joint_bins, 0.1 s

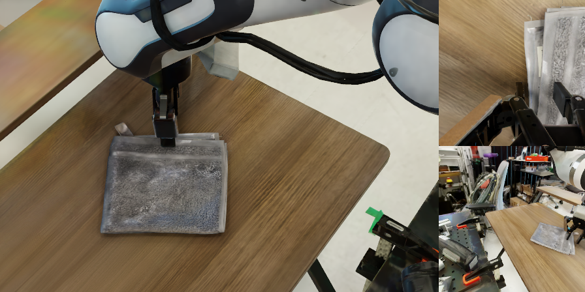R joints -9 63 0 -72 6 130 -50, 707 -94 21, -7 9 -99, -61 79 11, 39. Camera 236 379 831, 38 -48 -79, -78 -62 0

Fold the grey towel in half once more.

128 129 128 129 128 128 128 102
